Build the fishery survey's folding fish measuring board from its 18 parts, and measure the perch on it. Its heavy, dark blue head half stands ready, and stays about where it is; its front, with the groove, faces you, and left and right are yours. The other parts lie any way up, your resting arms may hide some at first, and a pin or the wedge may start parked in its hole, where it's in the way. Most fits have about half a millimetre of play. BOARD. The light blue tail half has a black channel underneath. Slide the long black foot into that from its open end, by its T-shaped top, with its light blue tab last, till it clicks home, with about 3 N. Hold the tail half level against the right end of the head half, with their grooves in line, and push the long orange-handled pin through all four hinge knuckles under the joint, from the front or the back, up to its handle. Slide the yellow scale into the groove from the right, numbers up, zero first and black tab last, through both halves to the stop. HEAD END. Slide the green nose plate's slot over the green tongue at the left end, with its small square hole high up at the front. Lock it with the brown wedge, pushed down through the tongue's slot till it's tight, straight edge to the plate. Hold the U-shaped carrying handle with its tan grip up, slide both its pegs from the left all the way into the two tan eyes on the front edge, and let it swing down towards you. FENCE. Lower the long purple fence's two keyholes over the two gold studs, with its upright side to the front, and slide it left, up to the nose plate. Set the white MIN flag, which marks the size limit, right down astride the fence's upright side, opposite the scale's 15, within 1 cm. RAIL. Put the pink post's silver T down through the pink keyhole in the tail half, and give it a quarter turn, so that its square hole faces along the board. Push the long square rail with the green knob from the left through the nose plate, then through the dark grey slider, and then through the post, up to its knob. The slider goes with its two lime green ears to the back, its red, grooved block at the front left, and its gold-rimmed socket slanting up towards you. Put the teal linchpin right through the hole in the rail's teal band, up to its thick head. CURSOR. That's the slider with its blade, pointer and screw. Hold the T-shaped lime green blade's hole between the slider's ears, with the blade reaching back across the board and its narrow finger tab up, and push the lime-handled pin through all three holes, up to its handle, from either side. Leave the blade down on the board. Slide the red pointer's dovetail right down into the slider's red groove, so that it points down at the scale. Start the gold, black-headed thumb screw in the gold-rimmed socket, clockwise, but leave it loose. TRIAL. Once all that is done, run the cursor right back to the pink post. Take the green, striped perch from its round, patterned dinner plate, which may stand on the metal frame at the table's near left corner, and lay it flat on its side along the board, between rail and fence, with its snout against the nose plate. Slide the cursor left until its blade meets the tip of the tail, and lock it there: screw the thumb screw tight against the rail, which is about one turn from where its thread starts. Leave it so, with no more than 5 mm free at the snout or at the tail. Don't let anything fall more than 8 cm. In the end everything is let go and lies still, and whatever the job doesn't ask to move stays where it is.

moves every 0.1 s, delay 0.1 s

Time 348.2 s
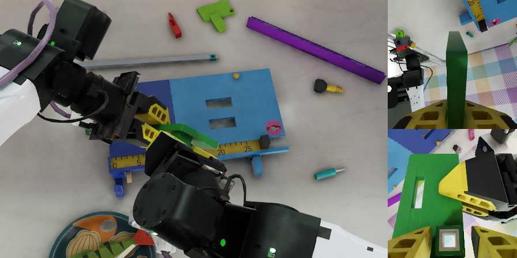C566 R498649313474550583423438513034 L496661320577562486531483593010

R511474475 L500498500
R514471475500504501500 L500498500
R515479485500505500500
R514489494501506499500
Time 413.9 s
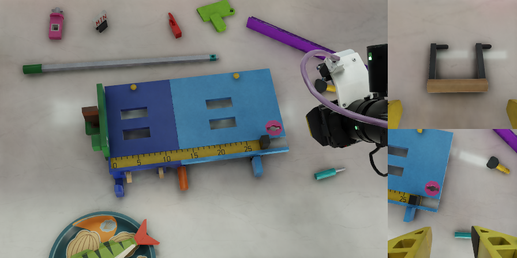C566 R559671334482587546594501535034 L389707392500575566600500501092

L505506510
L505503512
L506503512
L507505510
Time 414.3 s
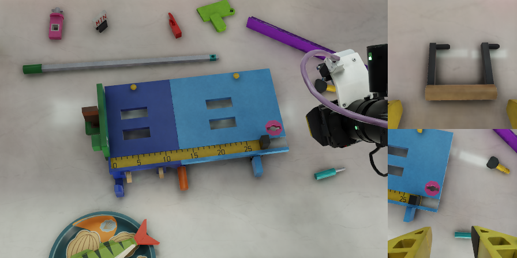C566 R559671334482587546594501535034 L388710394500576565600500501092

L507505509
L507504511
L508504511
L508503510
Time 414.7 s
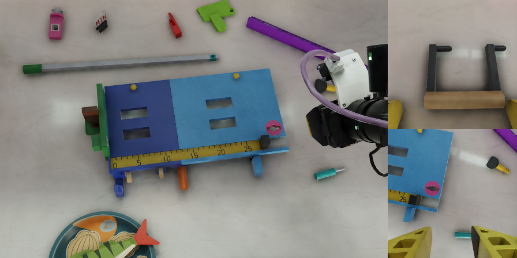C566 R559671334482587546594501535034 L388713396500576565600500501092

L509501507
L509500506
L509501505
L509500505
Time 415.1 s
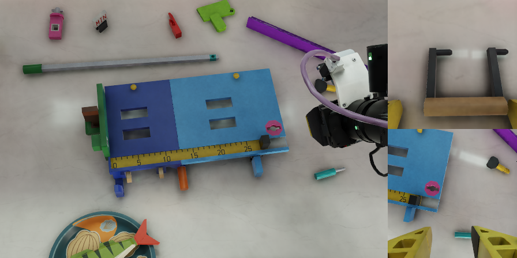C566 R559671334482587546594501535034 L388713397500576565600500500092

L509501505
L507500504
L504500503
hold
hold
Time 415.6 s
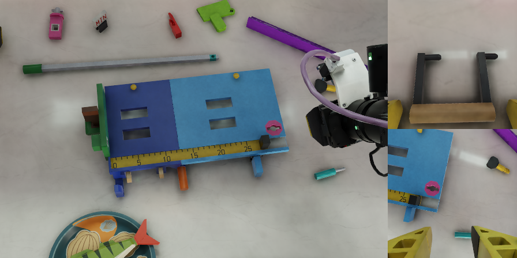C566 R559671334482587546594501535034 L391713398500575566600500500092

hold
hold
hold
L499501499501500500460
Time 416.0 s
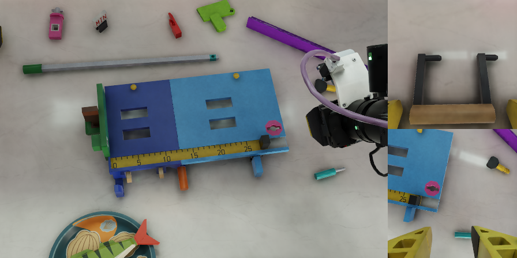C566 R559671334482587546594501535034 L391713398500575566600499500092

L499501499501500500460
L499501499501500500460
L499502498500500500460
L499502497499500500460
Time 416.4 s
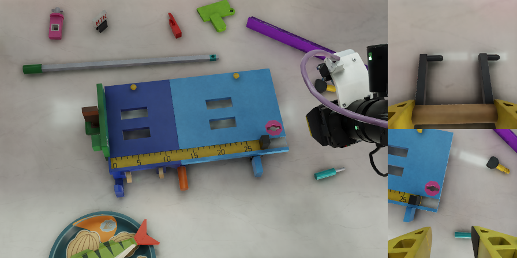C566 R559671334482587546594501535034 L390713399500574567600500501065

L500503497499500500460
L500503497
L500503497
hold
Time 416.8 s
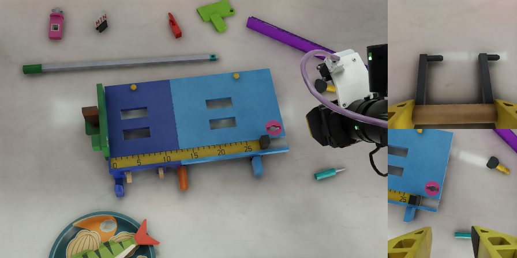C566 R559671334482587546594501535034 L390713399500574567600500501065

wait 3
L501501498
hold
hold
L500501498
L500501498
L501501498
hold
hold
L500493498
L500485498
L500473498
L501461498
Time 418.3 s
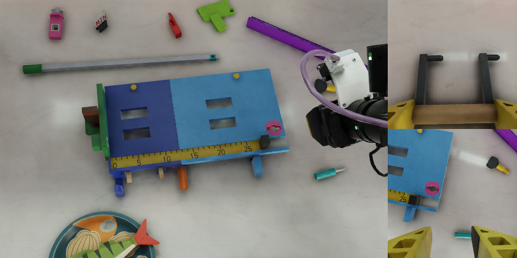C566 R559671334482587546594501535034 L390713399500574567600500501065

L501462498
L500463501
L499464505504500501490
L499464507505500501490
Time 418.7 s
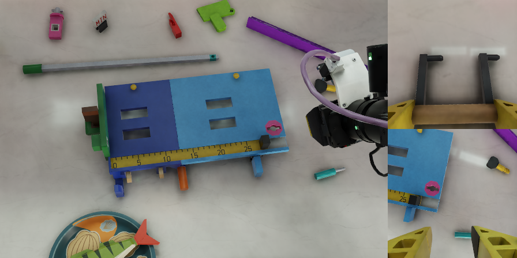C566 R559671334482587546594501535034 L391713396501578563600498501065

L499465508505500501490
L499465508505500501490
L498466509506500502490
L498471509507500502490
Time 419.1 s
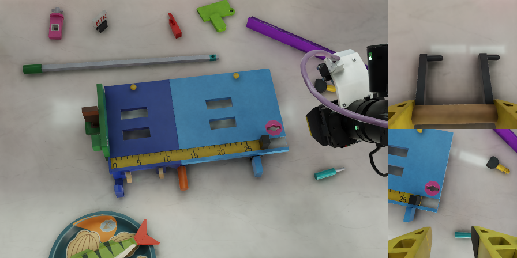C566 R559671334482587546594501535034 L391710396501578562600498501065

L498481507505500501490
L499494504
L499503502
L500506501
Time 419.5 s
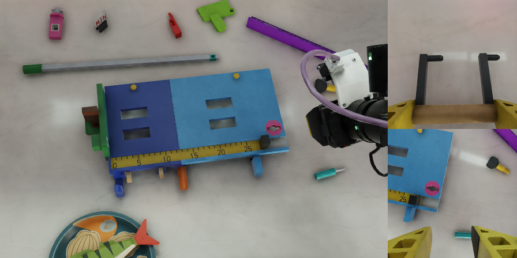C566 R559671334482587546594501535034 L391702398500575566600500501065

L500506501
L500505501
L500505501
L500505501
L500505501
L500505501
L500505501
L500505501
L500505500
L500505500
L500506499
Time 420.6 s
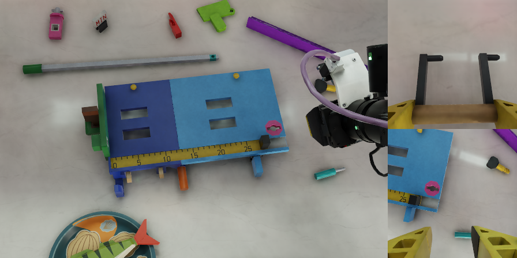C566 R559671334482587546594501535034 L390702399500574567600500501065

L500506499
L501506499
L501496496496500497490
L501486493493500494490
L514473483487502490490
L528465472483503487490
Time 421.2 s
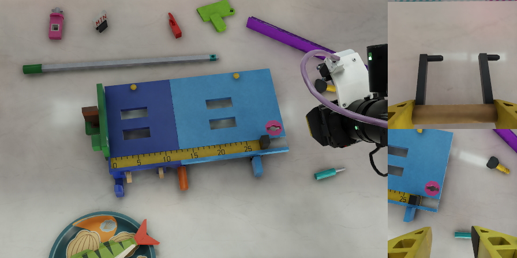C566 R559671334482587546594501535034 L390699399500575566600499501065

L536472461481503486490
L540480452479503487490
L543477449481503488490
L546464452485503490490
